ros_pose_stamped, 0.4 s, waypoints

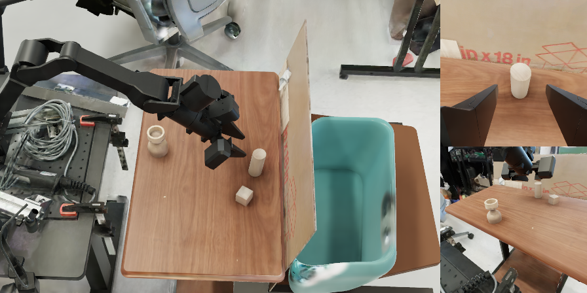R 593 7 90, 76 0 -65, 11 -99 12, 51. Camera 610 -819 1195, -5 59 -80, 100 8 0
pose: {position: {x: 0.5929, y: 0.0066, z: 0.0903}, orientation: {x: 0.904, y: 0.074, z: 0.419, w: 0.033}}
gripper: {position: 0.0511}

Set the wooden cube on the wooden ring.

pose: {position: {x: 0.5915, y: -0.0383, z: 0.0834}, orientation: {x: 0.904, y: -0.107, z: 0.407, w: 0.067}}
